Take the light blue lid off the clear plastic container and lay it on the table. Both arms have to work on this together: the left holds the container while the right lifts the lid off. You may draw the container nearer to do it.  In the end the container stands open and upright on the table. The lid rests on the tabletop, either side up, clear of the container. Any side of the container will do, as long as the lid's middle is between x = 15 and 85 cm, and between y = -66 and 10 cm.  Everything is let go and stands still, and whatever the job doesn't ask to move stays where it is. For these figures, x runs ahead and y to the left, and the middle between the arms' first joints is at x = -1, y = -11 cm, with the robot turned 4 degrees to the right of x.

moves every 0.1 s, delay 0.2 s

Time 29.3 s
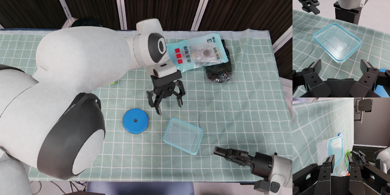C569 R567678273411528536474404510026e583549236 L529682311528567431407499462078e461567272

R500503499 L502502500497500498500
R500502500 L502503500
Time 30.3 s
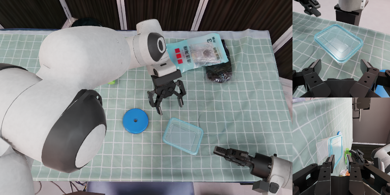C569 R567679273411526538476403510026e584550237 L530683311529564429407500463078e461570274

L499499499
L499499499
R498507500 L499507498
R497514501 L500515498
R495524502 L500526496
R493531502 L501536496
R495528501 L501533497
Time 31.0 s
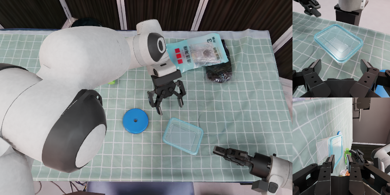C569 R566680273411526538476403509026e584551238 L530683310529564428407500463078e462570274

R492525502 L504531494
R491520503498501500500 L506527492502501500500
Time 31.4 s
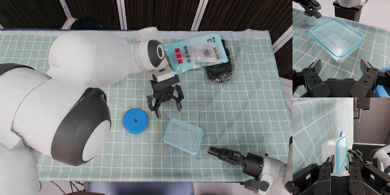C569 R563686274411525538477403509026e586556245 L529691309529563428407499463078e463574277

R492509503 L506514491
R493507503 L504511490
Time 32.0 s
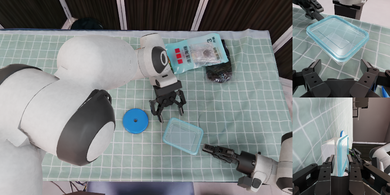C569 R559689277411523539479403510026e586558248 L532695305528563427407499464078e464575277

R492506499499500497500 L501506491
R492506499498500497500 L501504492
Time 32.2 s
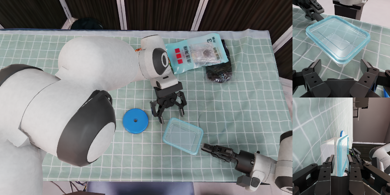C569 R558689277411523539479403509026e586558248 L533695304528563427407499464078e465575277

R494506498498500497500 L500504494
R494505496498500497500 L499503495
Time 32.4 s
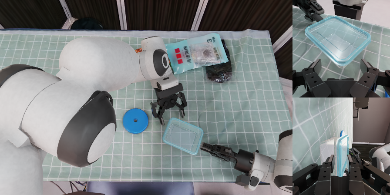C569 R558689278411523539478403509026e585558249 L533696303528562427407499464078e465575277

R495505495498500498500 L499503496
R496504495 L499503496
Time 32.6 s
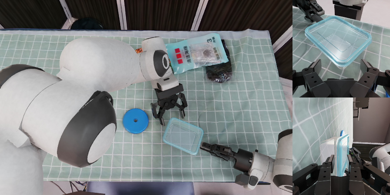C569 R558689278411524539478403509026e585558249 L533696303528562427407499464078e465575277

R496504495 L499503496
R496504496 L498501495
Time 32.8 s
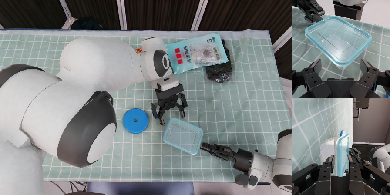C569 R558689278411524539478403509026e585558249 L533696303528563427407499463078e465575277

R496504496 L498499496
R497502498 L498497498
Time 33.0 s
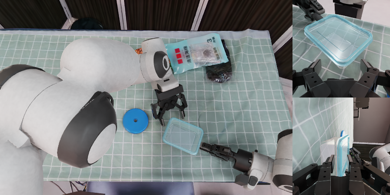C569 R557690278411524539478403510026e585558249 L533697303528564428407500463078e465575276

L498497500
L499498501
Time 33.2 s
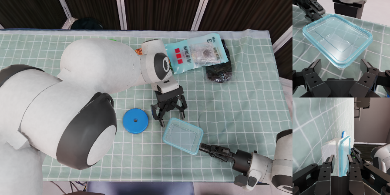C569 R557690277411525539477403511026e585558249 L533697302528564429407500463078e465574276

R501498500
R502498500 L500502501
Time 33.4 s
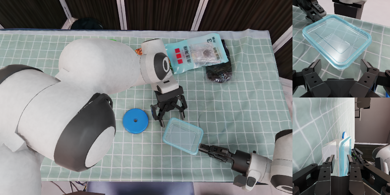C569 R556691277411526538477403511026e584558249 L533696302528564429407500463078e465573275

R502498500 L500503501
R501498500 L500502501
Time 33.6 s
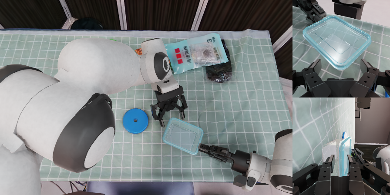C569 R557691277412526539477403511026e584558249 L532696302528565429407500463078e465573275

R501498500 L500502501
R501498500 L500502501
R501498500 L500502501
R501498501 L500502501
R500498501 L501502501
R500498500 L501502500
L501502500
L501502500
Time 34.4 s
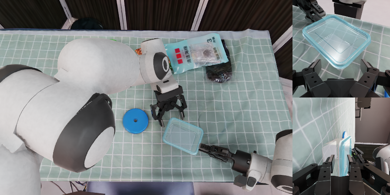C569 R557691277412526539476403511026e584558249 L532696302528565429407500463078e465573275

L501502500
hold
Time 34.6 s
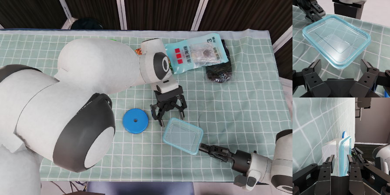C569 R557690277412526539476403511026e584558249 L532696302528565429407500463078e465573275

hold
hold
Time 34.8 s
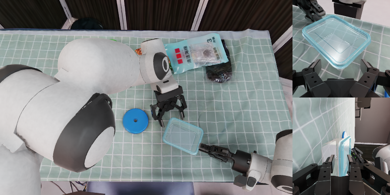C569 R557690277412526539477403511026e584558249 L532696302528564429407500463078e465573275

L501500502
L501499502
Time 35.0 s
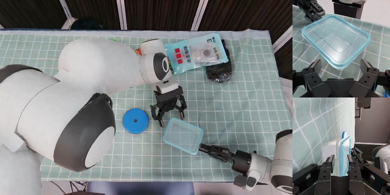C569 R557690277412526539477403511026e584558249 L532697302528564429407500463078e465573275

L501499502
R500500500500500500474 L501499502500500500488
R500500500500500500474 L501499502500500500488
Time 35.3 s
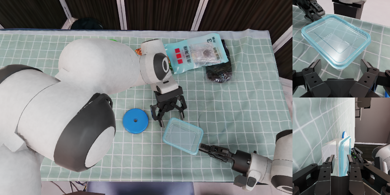C569 R557690277412526539477403511026e584558249 L532697302528564429407500463078e465573275

R500500500500500500476 L501500502500500500489
R500500500500500500491
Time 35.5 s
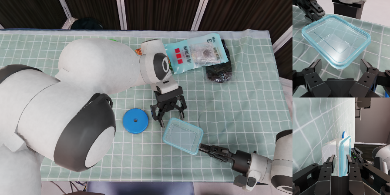C569 R557690277412526539477403511016e584558249 L532697302528564429407500463072e465573275

R500500500500500500491
R500500500500500500492
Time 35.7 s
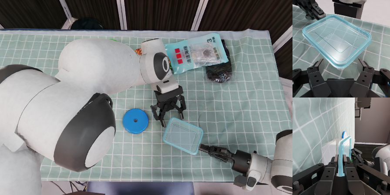C569 R557690277412526539477403510008e584557249 L533696302528565429407500463066e465573275

hold
hold
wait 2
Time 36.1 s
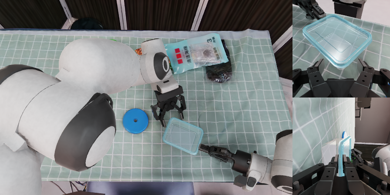C569 R557690277412526539476403511008e584557249 L533697302528564429407500463066e465573275

L500499499500500500479
L500499499500500500479
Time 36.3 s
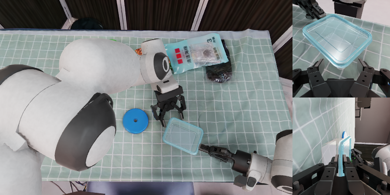C569 R557690277412526539476403511008e584557249 L533697302528564429407500463066e465574275

L500499499500500500481
L500499499500500500494
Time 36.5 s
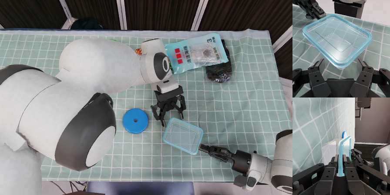C569 R557690277412526539476403511008e584557248 L533697302528564429407500463051e465574275

L502498496
L501498496
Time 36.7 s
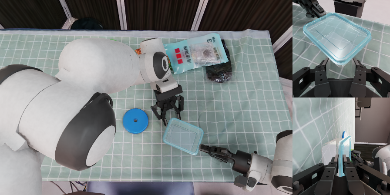C569 R557690277412526539476403511008e584557248 L532697303528565429407500463045e465574275

L501498497
L501498497
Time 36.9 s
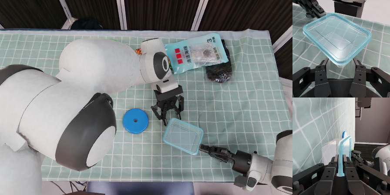C569 R557690277412526539476403510008e584557248 L532697303528565429407500463045e465574275

L501498497
L501498497
L501498497
L501498497
L501498497
L501498497
L501498497
L501498497
L501498497
L501498497
L501498497
L501498497
L501498497
L501498497
L501498497
L501498497
R499499501503499499492 L501498497
R499498501507499497492 L501498497
R499496501513499495492 L501498497
R499494501518500493492 L501498497
R499493501521500491492 L501499498
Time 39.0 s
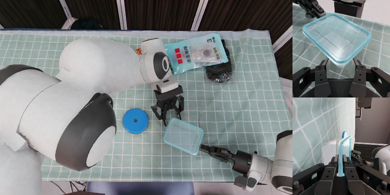C569 R557690277412526540474404506008e584557248 L532697303528565429407500463045e465574275

R498492502523501490492 L500499498
R497491502523501490492
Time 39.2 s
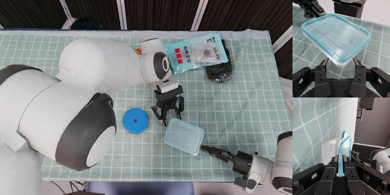C569 R557689276413525541471404497008e585557247 L533697302528564429407500463045e465574275

R497492502523502490492
R499492500518502492492
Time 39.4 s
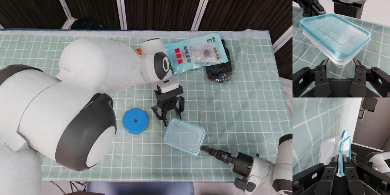C569 R557688276414525544466407485008e585556246 L533697302528564429407500464045e465574275

R501493498513503495492
R502489497508503497492
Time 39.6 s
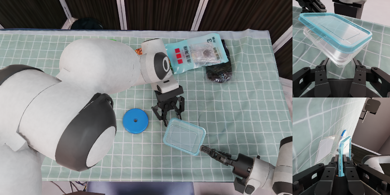C569 R557687275414524546462411475008e585555244 L533697302528564429407500464045e465574275

R504485496505503498492 L498500501
R504481496502502500492 L497500502
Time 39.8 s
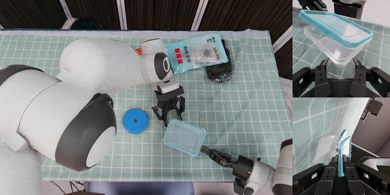C569 R557686275415524547460413472008e585554243 L533696302528564428407500464045e465574275

R504479495500502500492 L497500503
R504479493498501501492 L497500503
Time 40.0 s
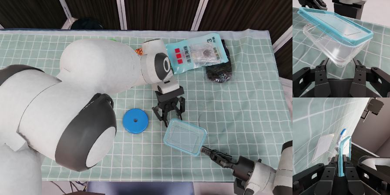C569 R557685275415523548460413471008e585553242 L533696301528564428407500464045e465574275

R505482492497501501492 L497500503
R505485491496500501492 L497500503500499501491
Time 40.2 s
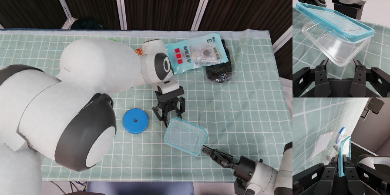C569 R557682275416523549460413471008e584551239 L533696301528564428407500464045e465574275

R505488490494500501492 L498500503500499501491
R505489490493500502492 L498500503500500501492
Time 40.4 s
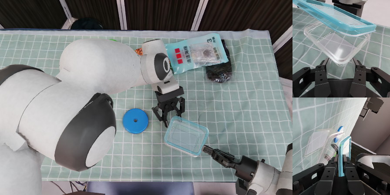C569 R557680275416522549460413472008e583550237 L533697301528564428407500464044e465574275

R505489490493500502492 L499500502
R505490490494500501492
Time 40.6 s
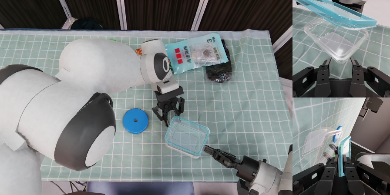C569 R557678274416523549461412474008e582548234 L533697302528564428407500463036e465574276

R505494491495500500492
R504496492497500500492
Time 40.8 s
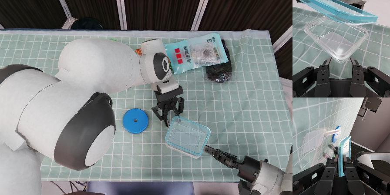C569 R558677274415523548462410476008e581547232 L533697302528564428407500463036e465574276

R503498492
R503499492
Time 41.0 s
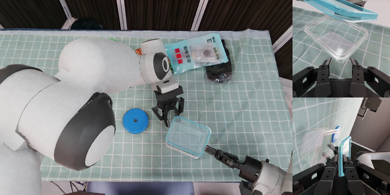C569 R558676274415523548462410477008e581546231 L533697302528564428407500463036e465574276

R503500492
R503499494
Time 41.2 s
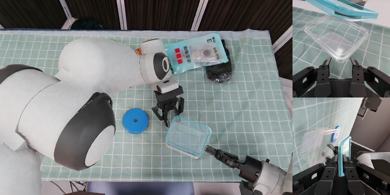C569 R558676273415523548462410477008e581546230 L533696302528564428407500463036e465574276

R502499497
hold
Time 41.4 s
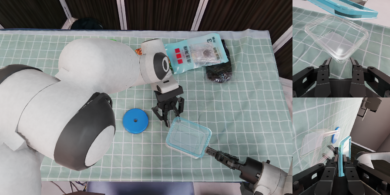C569 R558676272415524548463410478008e581546230 L533696302528564428407500463036e465574276

hold
hold
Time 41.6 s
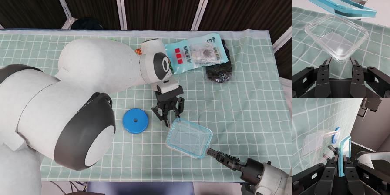C569 R559676272415524548462410479008e581546230 L533696302528564428407500463036e465574276

hold
hold
